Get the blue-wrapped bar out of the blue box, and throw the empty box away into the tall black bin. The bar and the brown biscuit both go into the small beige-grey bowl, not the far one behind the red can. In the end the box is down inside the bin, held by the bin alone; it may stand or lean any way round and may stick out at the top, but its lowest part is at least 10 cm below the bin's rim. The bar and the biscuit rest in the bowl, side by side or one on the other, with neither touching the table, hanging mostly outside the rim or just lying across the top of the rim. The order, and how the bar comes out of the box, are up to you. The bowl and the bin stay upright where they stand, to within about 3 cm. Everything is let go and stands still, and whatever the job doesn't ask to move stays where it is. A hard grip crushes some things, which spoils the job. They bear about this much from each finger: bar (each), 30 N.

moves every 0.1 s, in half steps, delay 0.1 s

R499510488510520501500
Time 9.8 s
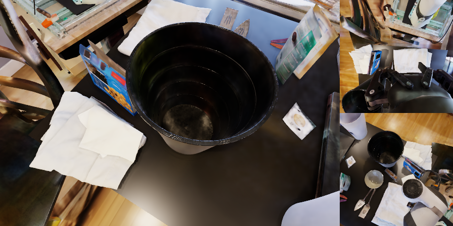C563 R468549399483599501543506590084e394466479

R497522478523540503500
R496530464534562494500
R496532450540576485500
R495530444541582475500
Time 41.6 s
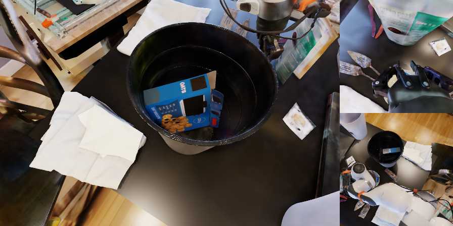C563 R580612361533594503511499401039e472500421

R505498505
R502498504
hold
hold
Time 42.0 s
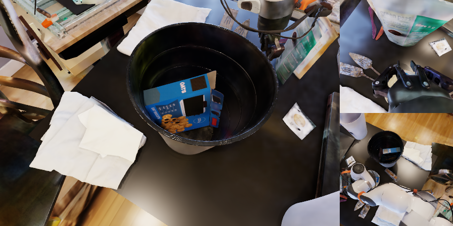C563 R581612361534594504510500401039e472500421

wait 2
R498518498
R496538498
R492554499
R490568497
R484558498
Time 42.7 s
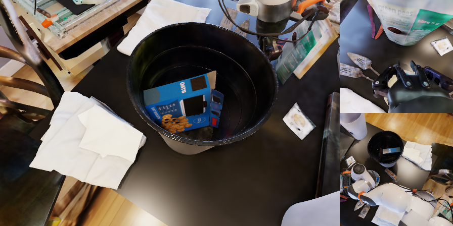C563 R581617361533594503510500400039e473502421

R477544497
R469524498
R464510498
R460504499
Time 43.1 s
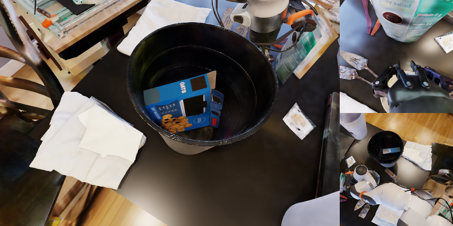C563 R578622360533594503508500400039e473504419

R456500503
R454496506
R449494510
R445496511
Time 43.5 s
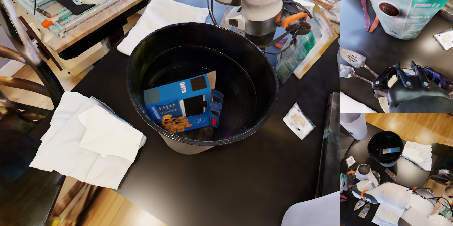C563 R575622359534594503508500400039e472503418

R445496509
R453498510
R463498511
R471498512
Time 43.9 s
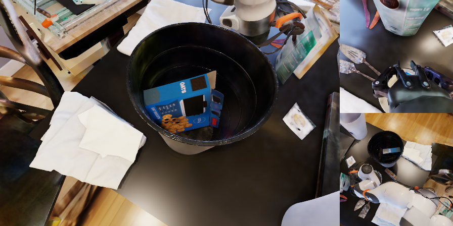C563 R571622358534594503508500400039e470501418

R475498513
R477498513
R477500513
R479498511
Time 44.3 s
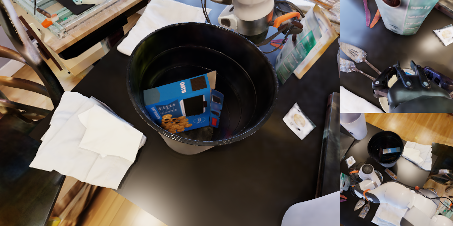C563 R570622359534594503509500400039e469499419

R485498508
R490498503
hold
hold
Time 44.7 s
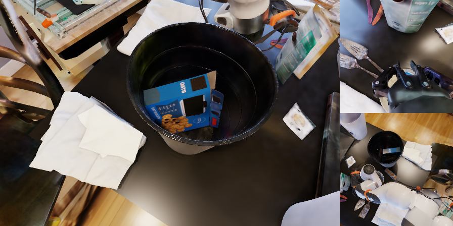C563 R568622360534594504511500401039e468498419

R504502498
R506502497
R506502497
R506502497
R506502497
R506502497
R506502497
R506502497
R512474499
R520448500
R503426506505506491500
R482412514512510484500
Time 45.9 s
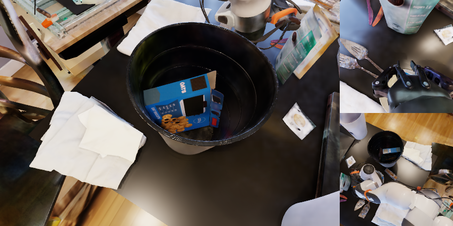C563 R570618359536593503510499400039e466495419

R434406524517522476500
R392406527518530470500
R362422525512538468505
R346438527507544473505
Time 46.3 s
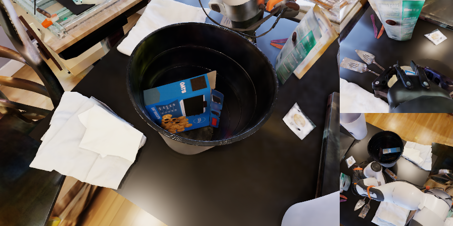C563 R563606360552585505495509400041e457487420

R346460525496546482508
R352474522489546491505
R361488515483544506508
R368496508480544515505
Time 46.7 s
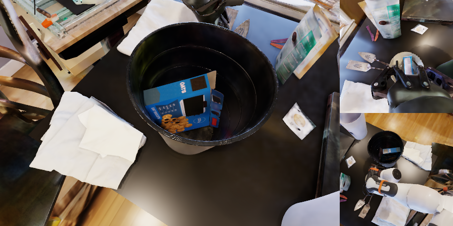C563 R542602361559580488470507405050e445478423

R379504501484540518500
R389508495490536515500
R401514484497532510500
R431506476498524502500e518490534
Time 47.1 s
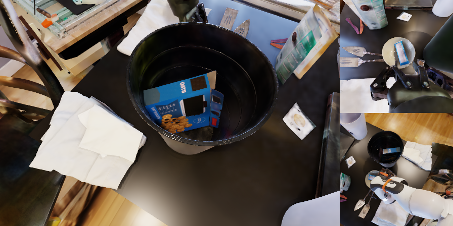C563 R523606361546585472450498413054e444475427

R433506464498526498500
R441508447495528491500
R439514429492530485500
R454512417488526483500
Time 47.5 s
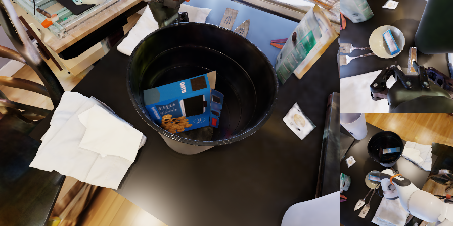C563 R509611358539585466437498422054e447475430

R468510415484522484500
R492504436487512490500
R511502458491504493500
R525498473493498495500
